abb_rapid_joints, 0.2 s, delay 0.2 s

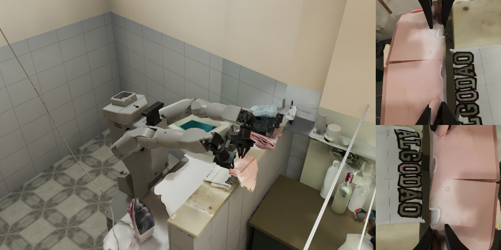R joints 43 -167 -22 28 -87 3 92, 783 -233 484, 31 39 -87, 94 2 34, 11. L joints -52 182 48 -25 94 13 75, 784 -130 481, 24 -74 -63, -93 0 -36, 9. Torso joints -432. Base. Camera 1290 -1366 1572, -46 68 -56, 83 56 0
T_ROB_R: MoveAbsJ [43.0,-166.5,-22.2,27.9,-86.9,2.6,92.3], vmax, fine, tool0;
T_ROB_R: g_MoveTo 10.6;
T_ROB_L: MoveAbsJ [-51.9,181.6,48.5,-24.8,93.5,13.2,74.9], vmax, fine, tool0;
T_ROB_L: g_MoveTo 9.2;
Set_torso [-432.3];
Set_base [0.0,0.0,0.0];

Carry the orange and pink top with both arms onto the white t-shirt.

T_ROB_R: MoveAbsJ [40.9,-165.0,-21.0,36.1,-86.9,-1.0,96.7], vmax, fine, tool0;
T_ROB_R: g_MoveTo 0.0;
T_ROB_L: MoveAbsJ [-49.4,176.6,49.5,-38.4,96.3,19.3,73.2], vmax, fine, tool0;
T_ROB_L: g_MoveTo 0.0;
